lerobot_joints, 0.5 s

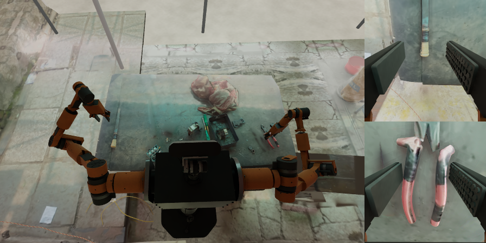R joints 126 -38 -105 -85 55 111 -17, 374 -573 14, 0 0 -100, 37 -93 0, 56. L joints -134 -45 118 -117 -69 124 -48, 420 507 248, 0 0 -100, 1 -100 0, 50. Camera -156 39 1322, 46 0 -89, -3 -100 -1
{"right_j1.pos": 126.0, "right_j2.pos": -37.5, "right_j3.pos": -104.7, "right_j4.pos": -84.7, "right_j5.pos": 55.1, "right_j6.pos": 110.9, "right_j7.pos": -16.6, "right_grip.pos": 77, "left_j1.pos": -134.2, "left_j2.pos": -45.2, "left_j3.pos": 118.1, "left_j4.pos": -116.6, "left_j5.pos": -69.5, "left_j6.pos": 124.5, "left_j7.pos": -48.3, "left_grip.pos": 69}

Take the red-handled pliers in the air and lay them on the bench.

{"right_j1.pos": 129.6, "right_j2.pos": -36.3, "right_j3.pos": -102.6, "right_j4.pos": -88.5, "right_j5.pos": 57.4, "right_j6.pos": 118.4, "right_j7.pos": -14.5, "right_grip.pos": 20, "left_j1.pos": -134.2, "left_j2.pos": -45.2, "left_j3.pos": 118.1, "left_j4.pos": -116.6, "left_j5.pos": -69.5, "left_j6.pos": 124.5, "left_j7.pos": -48.3, "left_grip.pos": 71}
